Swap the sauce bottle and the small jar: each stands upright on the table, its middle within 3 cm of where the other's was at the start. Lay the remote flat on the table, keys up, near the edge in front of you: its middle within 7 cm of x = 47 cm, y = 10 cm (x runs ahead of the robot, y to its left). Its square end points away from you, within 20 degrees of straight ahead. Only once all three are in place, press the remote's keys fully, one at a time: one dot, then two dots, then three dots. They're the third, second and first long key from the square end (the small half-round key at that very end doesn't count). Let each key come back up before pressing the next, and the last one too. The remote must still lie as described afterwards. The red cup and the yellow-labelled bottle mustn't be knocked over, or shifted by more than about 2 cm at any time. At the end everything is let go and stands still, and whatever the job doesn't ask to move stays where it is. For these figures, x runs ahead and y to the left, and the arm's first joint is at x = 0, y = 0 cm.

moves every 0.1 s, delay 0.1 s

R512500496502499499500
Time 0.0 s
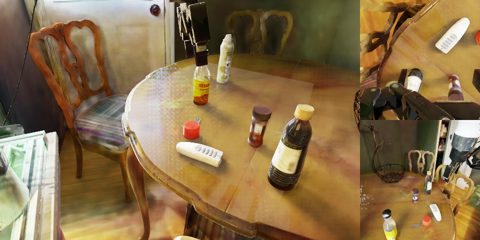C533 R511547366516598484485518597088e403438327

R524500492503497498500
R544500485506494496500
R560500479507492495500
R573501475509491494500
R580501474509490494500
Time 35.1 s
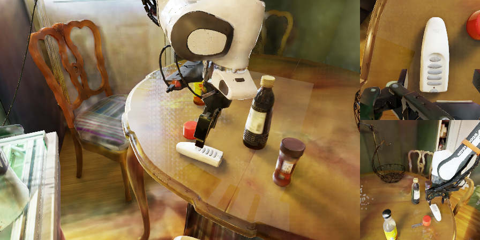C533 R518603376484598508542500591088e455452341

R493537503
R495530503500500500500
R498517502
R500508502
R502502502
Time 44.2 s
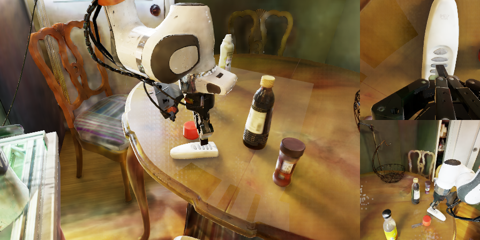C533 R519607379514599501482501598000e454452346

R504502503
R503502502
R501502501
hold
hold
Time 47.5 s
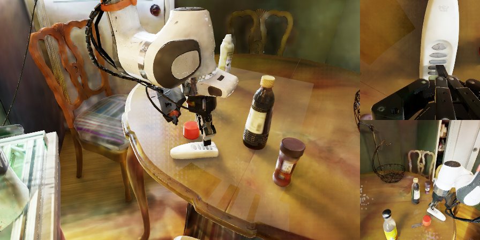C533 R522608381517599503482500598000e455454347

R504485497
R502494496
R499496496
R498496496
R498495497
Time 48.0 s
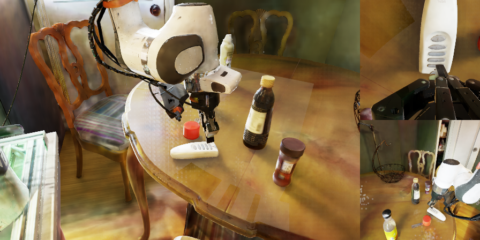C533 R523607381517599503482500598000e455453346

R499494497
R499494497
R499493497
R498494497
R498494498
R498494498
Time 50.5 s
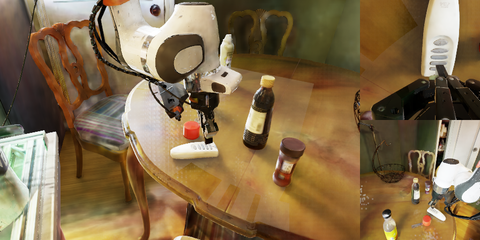C533 R523607380515599503482500598000e455453346

R504505502
R503503503
R503500503
R502499502
hold
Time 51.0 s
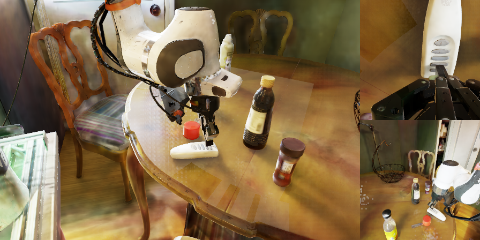C533 R523608381515599503482500598000e456454347

hold
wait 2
R498502499
R497504498
R497505499
R498506499
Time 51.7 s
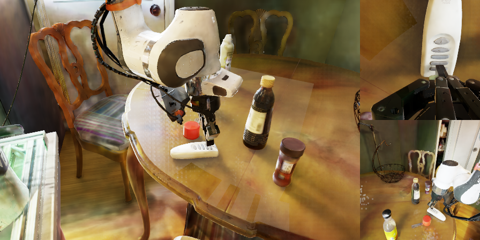C533 R523609380515599502481500598000e456455347

R499505500
R500504501
R500503501
R500503501
R500503501
R500503501
R500503501
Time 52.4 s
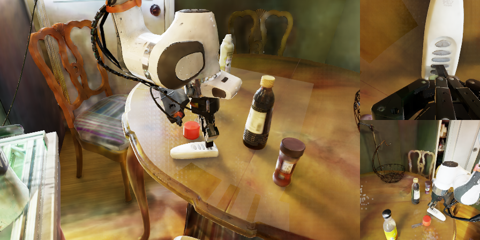C533 R523609380515599502482500598000e457455347

R499503501
R499503500
R499503500
R499503500
R499503500
R499503500
R499503500
R499503500
R499495500
R499488500
R499482500
R498476500
R502476501
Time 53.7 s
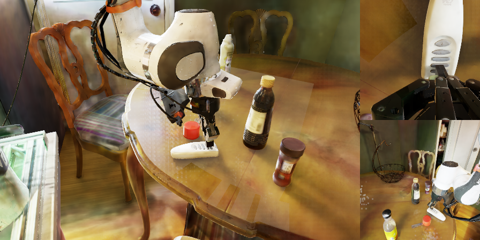C533 R524609381516599503482500598000e456455347

R506477501
R505486499
R505494497
R501497496
R500497496
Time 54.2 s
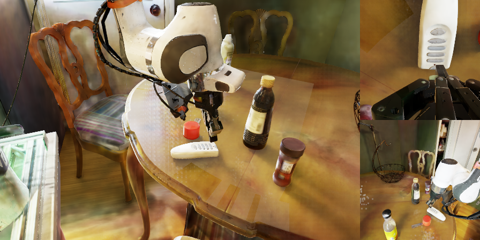C533 R526607382517598503482500598000e456454347

R500496497
R500495497
R500494497
R500494497
R500494497
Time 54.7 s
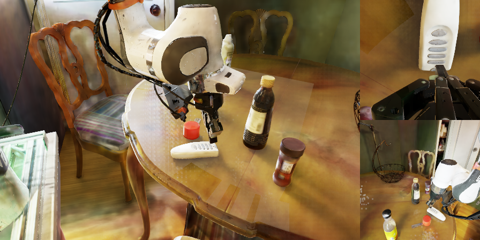C533 R526607382516599503482500598000e456455347

R500494498
R499494499
R498494499
R498496499
R498497499
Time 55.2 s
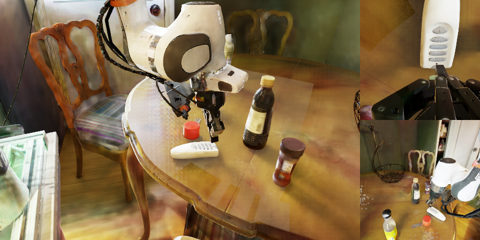C533 R527606381515599503482500598000e456454346

R497499498
R497500498
R497501499
hold
hold
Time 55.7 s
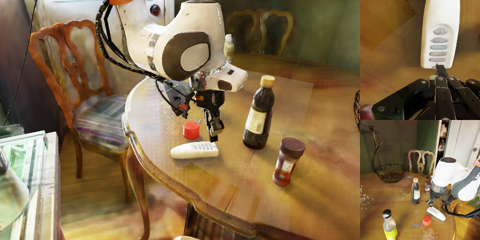C533 R526606381515599502482500598000e455454345

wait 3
R501506501
R502512501
R502512501
R503511501
R504510502
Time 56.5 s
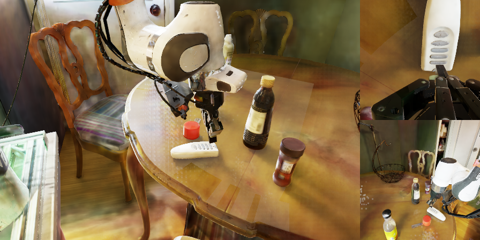C533 R525606381514599502482500598000e456454346

R504509502
R504508502
R505508502
R504507501
R504505501
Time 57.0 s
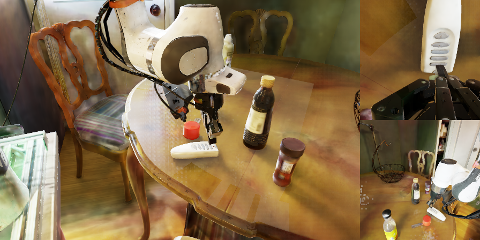C533 R525608381515599503482500598000e457455346

R504503502
R503501503
R502499503
hold
hold
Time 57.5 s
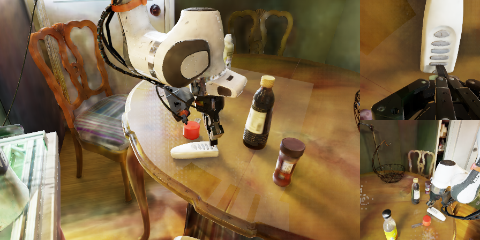C533 R526609382516599503481500598000e458456347

hold
R499500498
R499500499
hold
hold
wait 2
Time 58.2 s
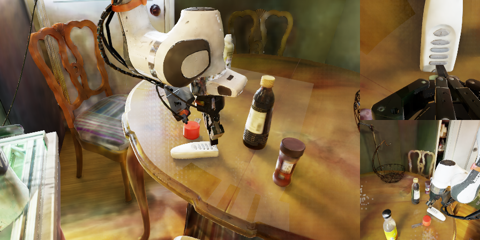C533 R527609381516599503482500598000e458456347

hold
R498502498
R497504498
R497505498
R498506498
R498505499
R499504500
R499503501
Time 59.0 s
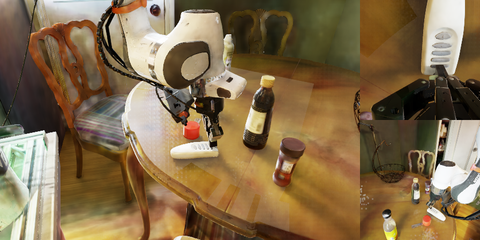C533 R526610381515599502482501598000e458456347

R500503501
R500503501
R500503501
R500503501
R500503501
R500503501
R499503500
R499503500
R499503500
R499503500
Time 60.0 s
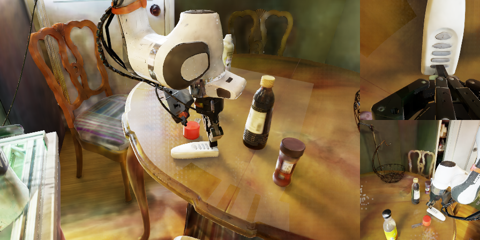C533 R526610381516599503482500598000e457455347

R499503500
R499503500
R499493500
R499483500
R499469500
R499455500
R494444497
R489439493
R484443489
R482450488
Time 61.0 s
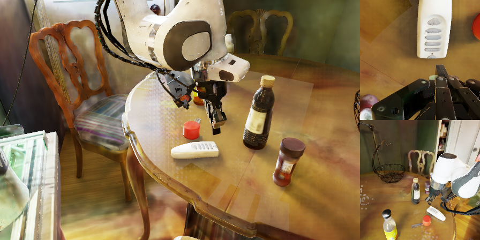C533 R527597383517598503483500599000e451450343

R483465488
R486476490
R489485491
R491489492499499503500
R493489493
